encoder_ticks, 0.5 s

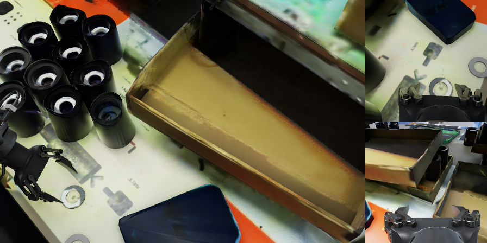R joints 78 -48 -106 108 31 -33 -46, 405 -447 184, 73 31 -61, 37 -93 -3, 89. L joints 18 -12 65 -123 -37 24 7, 248 154 47, 21 -50 -84, -93 -37 -1, 74. Camera 199 -221 816, 39 31 -87, 63 -78 0
2930,1496,846,3281,2396,1671,1530,89,2255,1906,2787,645,1629,2324,2123,74

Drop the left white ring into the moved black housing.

2930,1496,846,3281,2396,1671,1530,89,2305,1866,2767,682,1657,2329,2123,75
